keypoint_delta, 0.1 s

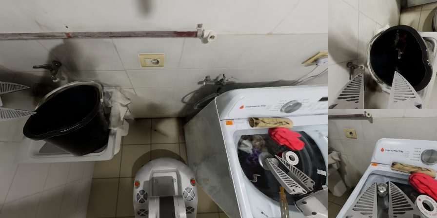R 439 483 -32, -27 49 83, 95 -1 31, 29. L -468 357 166, -12 88 45, 13 47 -88, 78. Camera 560, 1 93 36, 100 -1 0

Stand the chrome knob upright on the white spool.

R532483503508501503500501498 L500500500500502496499498504
